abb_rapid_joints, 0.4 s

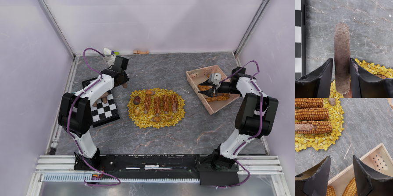R joints -15 101 68 -50 -72 -102, 362 -245 148, 28 91 -30, 93 -19 30, 37. L joints -21 104 78 -26 -24 -41, 440 185 126, 66 17 -73, 41 -90 16, 25. Camera -153 0 959, 49 4 -87, 1 -100 -4
T_ROB_R: MoveAbsJ [-15.4,101.5,68.2,-50.5,-72.2,-101.9], vmax, fine, tool0;
T_ROB_R: g_MoveTo 37.5;
T_ROB_L: MoveAbsJ [-21.2,104.0,77.6,-26.1,-23.7,-41.0], vmax, fine, tool0;
T_ROB_L: g_MoveTo 24.9;

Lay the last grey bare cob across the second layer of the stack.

T_ROB_R: g_MoveTo 38.1;
T_ROB_L: MoveAbsJ [-13.7,91.6,71.4,-29.0,-20.8,-31.0], vmax, fine, tool0;
T_ROB_L: g_MoveTo 8.4;
